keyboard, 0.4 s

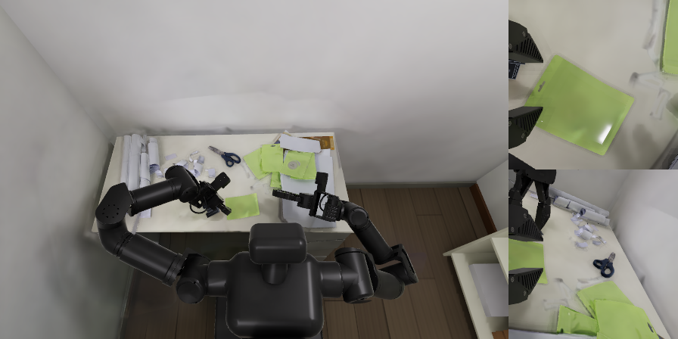R 80 1136 506, -77 45 44, 60 74 29, 34. L -156 1232 487, 23 96 16, 61 -2 -79, 56. Camera 1278, -2 88 48, 100 2 0

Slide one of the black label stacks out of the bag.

L> a31 r1 s5 k2 q33 j1 z12
